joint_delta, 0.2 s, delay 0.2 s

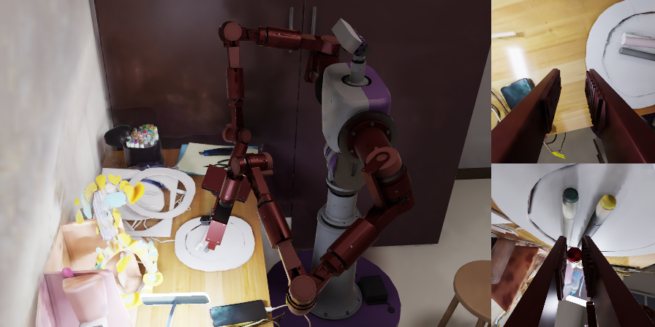R joints 10 90 114 100 -33 -32 139, 445 36 60, 40 63 -66, -91 37 -21, 12. L joints 25 58 -33 -114 -64 107 -52, 466 280 160, 25 -8 -97, -29 -96 0, 21. Camera 501 1496 1272, -9 -82 -56, -99 11 0

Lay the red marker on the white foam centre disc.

R487495533542570528525488 L500500500500500500500499
